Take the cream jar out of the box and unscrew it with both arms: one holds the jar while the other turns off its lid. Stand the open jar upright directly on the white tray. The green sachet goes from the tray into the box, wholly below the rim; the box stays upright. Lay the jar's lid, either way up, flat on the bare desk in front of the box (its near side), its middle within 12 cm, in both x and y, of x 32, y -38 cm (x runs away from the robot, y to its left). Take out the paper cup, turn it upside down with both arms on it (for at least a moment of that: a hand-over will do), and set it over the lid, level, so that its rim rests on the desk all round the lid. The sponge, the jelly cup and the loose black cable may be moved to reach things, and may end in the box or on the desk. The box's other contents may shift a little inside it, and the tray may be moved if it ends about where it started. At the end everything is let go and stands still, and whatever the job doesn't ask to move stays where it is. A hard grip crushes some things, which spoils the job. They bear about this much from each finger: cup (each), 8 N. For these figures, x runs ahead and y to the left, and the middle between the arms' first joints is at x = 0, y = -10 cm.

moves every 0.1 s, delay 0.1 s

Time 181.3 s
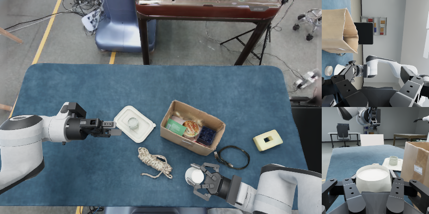C568 R533686259410513542542500591045e574559217 L471647292600499499499400500085e420555217

hold
R500497500
R500496500
R499496500
R499496500
R499496500
R499496500
R499496500
R499496500
R499496500
R498497499
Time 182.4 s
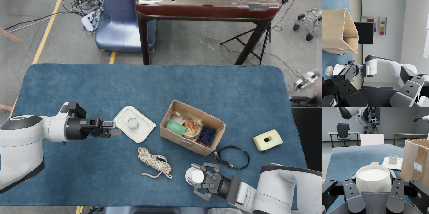C568 R533686260410513542542499591045e575560218 L471647292600499499499400500085e420555217

R498497499
R498498498
R499499498
hold
hold
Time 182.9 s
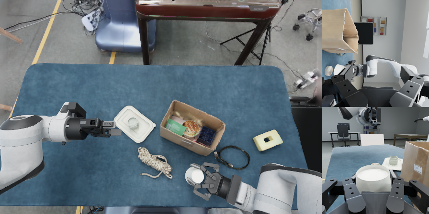C568 R533685260410513542542499591045e574559217 L471647292600499499499400499085e420555217

hold
hold
hold
R501507502499500501500
R502513503498500501500
R502517504497500502500
